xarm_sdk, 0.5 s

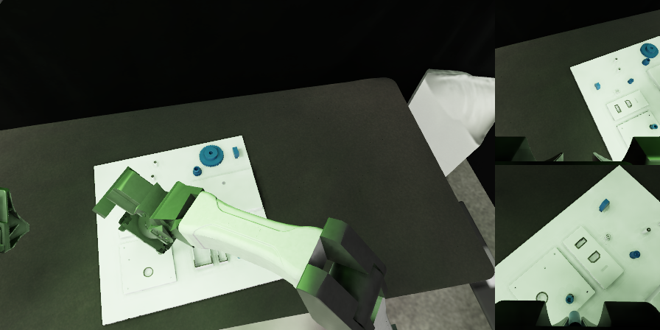R 301 117 94, 32 39 -86, 77 -64 0, 13. L 326 349 207, 64 -25 -73, -34 -94 3, 35. Camera 14 -4 827, 50 -9 -86, -19 -98 0
right.set_servo_cartesian([301.0, 117.0, 94.5, -179.8, -30.4, 50.3])
right.set_gripper_position(155)
left.set_servo_cartesian([326.4, 349.3, 207.4, 177.9, -43.4, -18.5])
left.set_gripper_position(399)

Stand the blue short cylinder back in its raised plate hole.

right.set_servo_cartesian([347.3, 59.6, 104.7, -179.5, -27.2, 41.1])
right.set_gripper_position(0)
left.set_servo_cartesian([326.2, 349.1, 207.3, 177.8, -43.2, -18.5])
left.set_gripper_position(392)
